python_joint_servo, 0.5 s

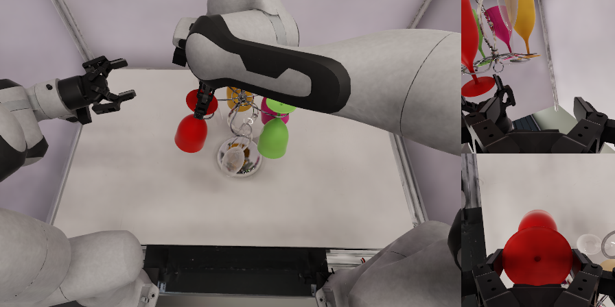R joints 39 -10 3 -122 16 120 -93, 370 90 371, -3 29 -96, 99 -12 -7, 73. L joints 14 -6 18 -146 -82 81 -74, 446 278 366, 34 -94 5, 92 35 18, 85. Camera -98 9 947, 50 2 -87, 3 -100 -1
right.servo_j([0.673, -0.177, 0.053, -2.129, 0.287, 2.103, -1.626])
right.gripper.move(0.073)
left.servo_j([0.250, -0.097, 0.311, -2.542, -1.423, 1.422, -1.287])
left.gripper.move(0.085)

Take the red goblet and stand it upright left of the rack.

right.servo_j([0.673, -0.191, 0.054, -2.142, 0.286, 2.106, -1.624])
right.gripper.move(0.032)
